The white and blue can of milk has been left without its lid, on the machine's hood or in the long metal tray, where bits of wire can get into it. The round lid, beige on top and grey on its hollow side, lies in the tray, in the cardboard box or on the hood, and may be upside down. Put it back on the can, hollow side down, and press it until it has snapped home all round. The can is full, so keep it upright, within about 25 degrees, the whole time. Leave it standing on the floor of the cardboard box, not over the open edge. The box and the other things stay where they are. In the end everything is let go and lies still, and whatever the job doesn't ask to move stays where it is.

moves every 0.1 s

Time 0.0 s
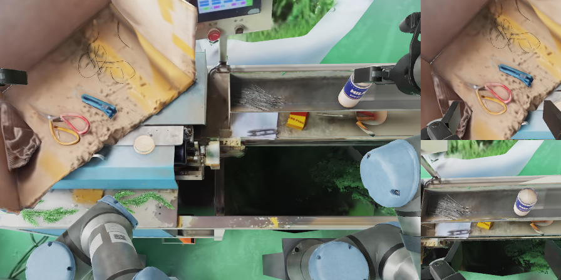C569 R591648345501588548600499500088 L393648345499588547600502499087

R504506505498500500500 L507507499498500500500
R508512511496500500500 L514514498497500500500
R517525523491500500500 L528529497493500500500
R523532530489500501500 L536538496491500500500
R529541538486500501500 L546547495488500500500
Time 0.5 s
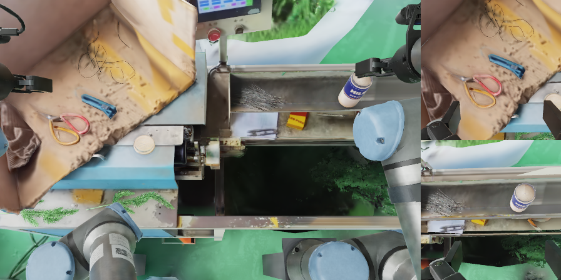C569 R597658354501593538600499500088 L404659344499592539600501499087

R530542539485500501500 L548550495488500500500
R531544541484500500500 L550552495487500500500
R532545540484500500500 L549551495488500500500
R532546541484500500500 L549551495488500500500
R532545541484500501500 L550551494488500500500
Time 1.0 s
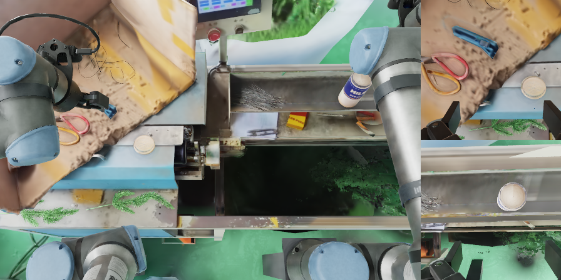C569 R611678373502599514600498500088 L427682342500598521600500499087

R529548538485500501500 L550551494487500500500
R528551535486500501500 L550551494487500500500
R519554524490500500500 L547554495488500500500
R513553515494500500500 L544556495489500500500
R504542505 L531557497492500500500
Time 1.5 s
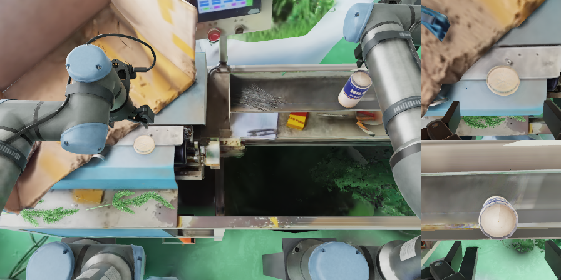C569 R619701385502600497600498500088 L448706341501600502600499499087

R502531502 L520557498495500500500
R500515500 L508545499
R500507500 L503533499
L500515500
L500507500
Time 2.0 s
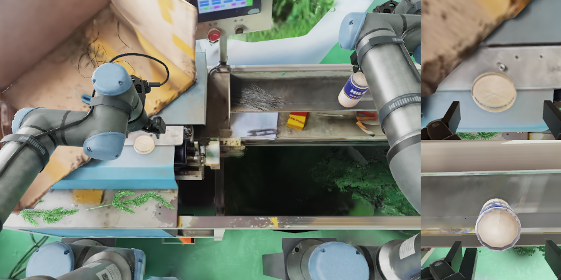C569 R619706386501600497600499500088 L452722341501600499600499499087

hold
hold
R499512501 L498508499
R498523502 L497517497
R498538502 L495529495
R499543501 L496534495
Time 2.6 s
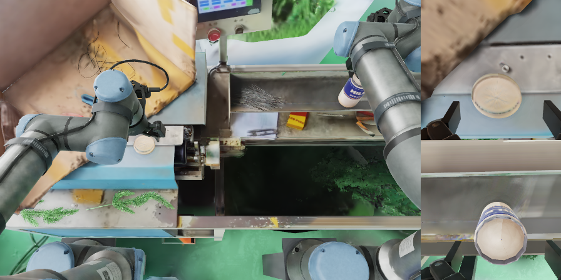C569 R619715386501600497600499500088 L451729340501600499600499499087

R500540499 L497531496
R500532499 L499524498
R500517499500500500460 L500512500500500500460
R500507500500500500460 L500505500500500500460
R500498500500500500460 L500500500500500500460
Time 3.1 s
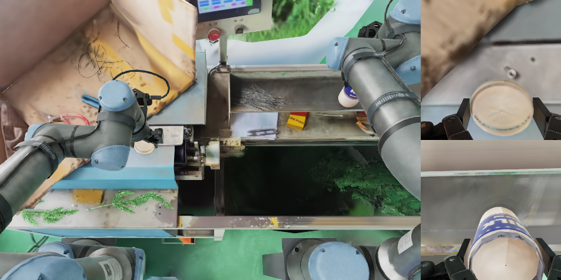C569 R619726386501600497600499500069 L450737339501600499600499499068

R500498500500500500474 L500500500500500500475
R500498500500500500477 L500501500500500500476
R500498501500500500477 L500501500500500500476
R500498501500500500477
R500498501
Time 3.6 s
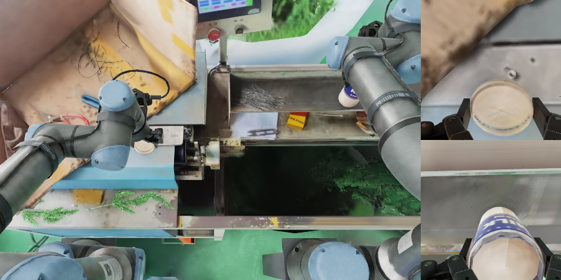C569 R619725386501600496600499500067 L450737339501600499600499499068

hold
hold
R500488500 L500490499
R500477500 L500479499
R499456500 L495456501
R498445500 L490443502
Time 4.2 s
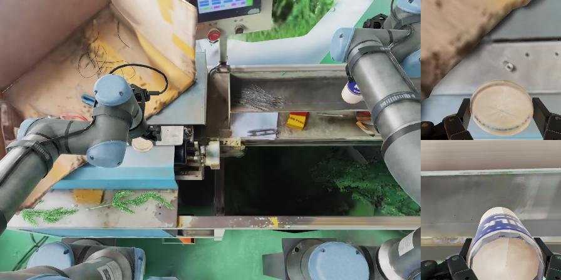C569 R619715386501600496600499500067 L449727339501600499600499499068

R479444495 L469440506
R461454490 L453448508
R440475484 L438457511
R434489482501500500490 L436461511
R428500480 L433465512
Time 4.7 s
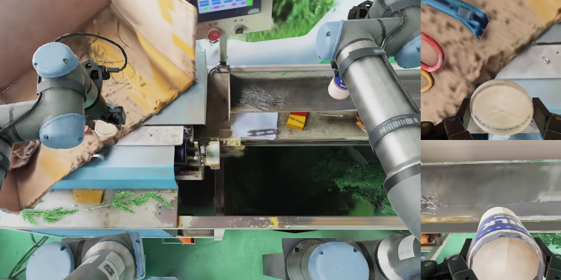C569 R598701379501600497600499500067 L426706342501600499600499499068

R429499481 L433465512
R428500480500499500490 L433465512501500501490
R429500480 L433465511
R428501480501499501490 L436466510
R429501481 L439468510
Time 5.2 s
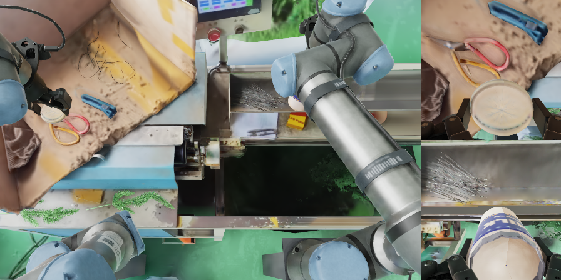C569 R566700369501600498600499501067 L396690346501600500600499499068

R428500480 L455476507
R429500480 L467484505
R429500480500499500490 L486493502
R429501480 L493497501
R428500481
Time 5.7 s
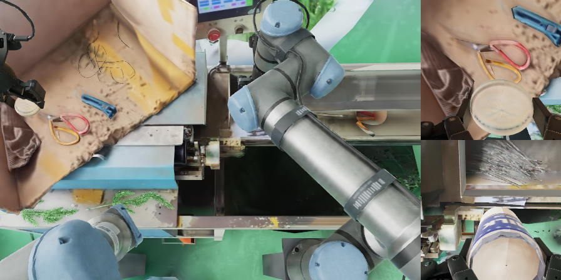C569 R534700359501600498600499502067 L385685347501600500600499499068

R428500483
R427500488501499500490
R426501491
R425501497
R426501502
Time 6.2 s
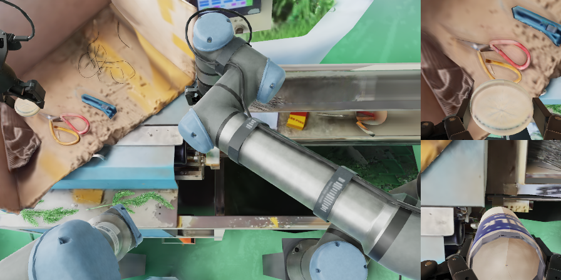C569 R500700353501600499600499503067 L385685347501600500600499499068

R427501510500499500490
R428501515
R431501525
R434501531500499500490
R438502539
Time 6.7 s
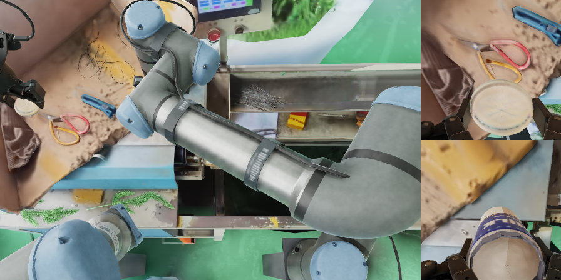C569 R471700360500600499600500504067 L385685347501600500600499499068

R440502543
R442502545
R444502545501500500490
R453510538
R462518532
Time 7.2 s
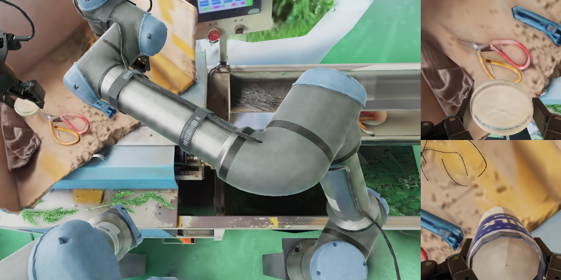C569 R443702379500600500600500505067 L385685347500600500600499499068

R480526517
R492528507
R501525500
R500520500
R500511501
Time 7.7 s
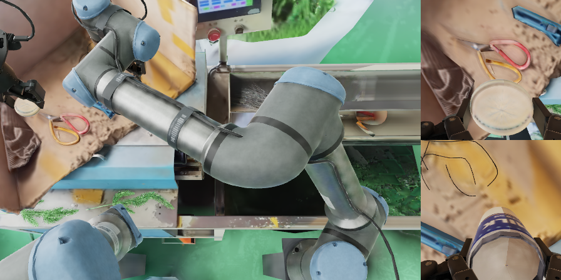C569 R439711382500600500600500505067 L385685347500600500600499499068

R500506500
R500503500
R500502500
R500502501
R500502500
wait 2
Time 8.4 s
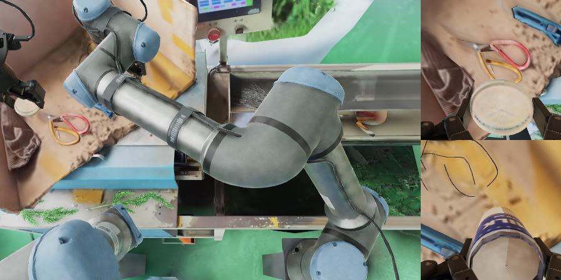C569 R439712382500600500600500505067 L385685347500600500600500499068

hold
R500502500
R500503500
R500502500500499500521
R500501500500499500521
R500501500500499500521
R500501500500500500514
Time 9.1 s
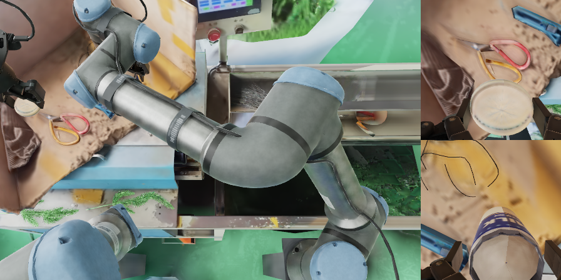C569 R439713382500600500600500505087 L385685347500600500600500499068

R501490500
R500479500
R501455499
R502438499
R521442483
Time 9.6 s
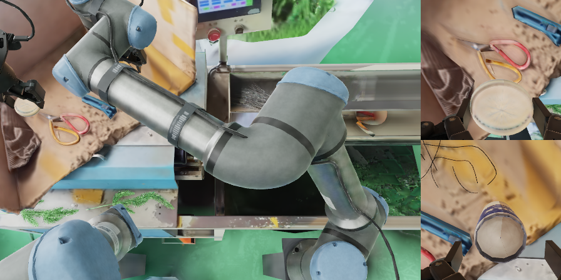C569 R439700382501600500600499505088 L385685347500600500600500499068

R539457469
R556474455 L510501504
R556478455 L519501508
R559483453 L540503516
R559482454 L552504521
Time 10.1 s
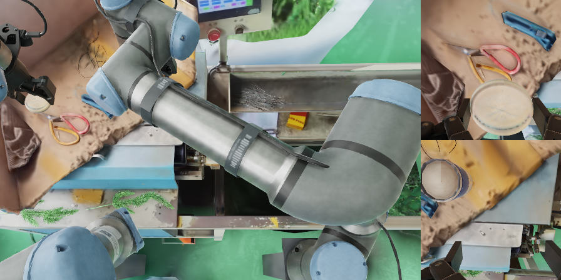C569 R465686364501600500600499505088 L394685351500600500600500499068

R561482457 L564505525
R562482461 L566505526
R566482468 L568506527
R569481472 L569506527
R572481480 L565506525
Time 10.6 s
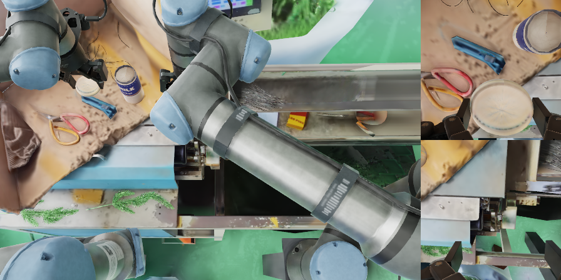C569 R492679350500600500600500505088 L421687363500600500600500499068

R573481485 L562506524
R574482494 L543509517
R574482499 L528511511
R571483503 L510508504
R568484503 L505504501
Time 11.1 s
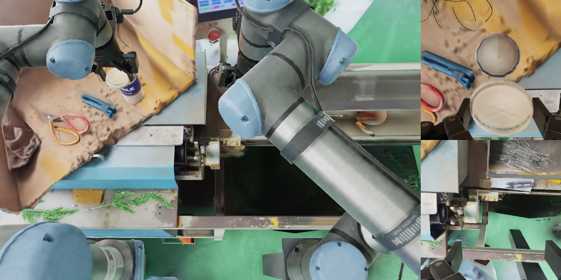C569 R528670349500600500600500505088 L439690371500600500600500499068

R551488502
R537491501
R516496500
R507497500
hold
